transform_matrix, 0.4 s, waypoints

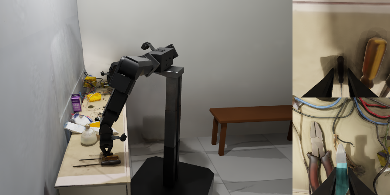R 661 -235 75, 33 7 -94, 71 -67 19, 19. L 154 666 12, 2 0 -100, -50 87 -1, 25. Base. Camera -533 1742 787, 37 -86 -34, -92 -39 0
right matrix: 0.620 0.713 0.326 0.661 0.736 -0.673 0.074 -0.235 0.272 0.194 -0.942 0.075; gripper: 0.019
left matrix: -0.866 -0.499 0.016 0.154 -0.499 0.866 -0.003 0.666 -0.013 -0.010 -1.000 0.012; gripper: 0.025
base: 0.000 0.000 0.000

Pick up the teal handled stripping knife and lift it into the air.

right matrix: 0.664 0.696 0.272 0.643 0.675 -0.715 0.183 -0.205 0.322 0.062 -0.945 0.110; gripper: 0.000
left matrix: -0.859 -0.512 -0.015 0.145 -0.512 0.859 -0.001 0.670 0.014 0.007 -1.000 0.041; gripper: 0.026
